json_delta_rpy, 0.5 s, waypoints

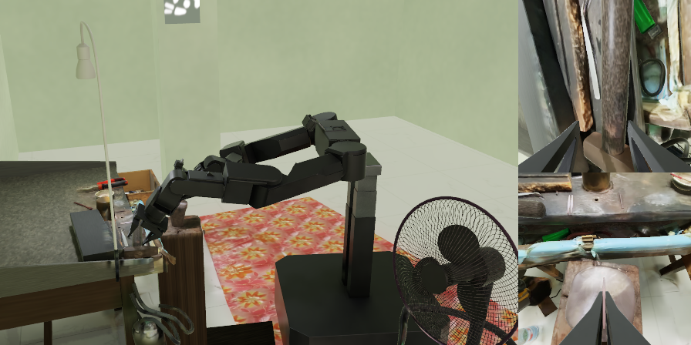R 690 114 42, 74 14 -66, 20 -98 2, 3. L 796 401 40, 57 -15 -81, -82 -9 -56, 49. Base. Camera 560 1935 798, -8 -94 -34, -100 9 0

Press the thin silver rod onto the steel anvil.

{"right": {"position": {"x": 1.5, "y": 1.1, "z": -3.3}, "rotation": {"roll": 0.8, "pitch": -0.1, "yaw": -0.2}, "grip": 0.00}, "left": {"position": {"x": 1.2, "y": -0.4, "z": -5.2}, "rotation": {"roll": 0.0, "pitch": 0.3, "yaw": 0.1}}}
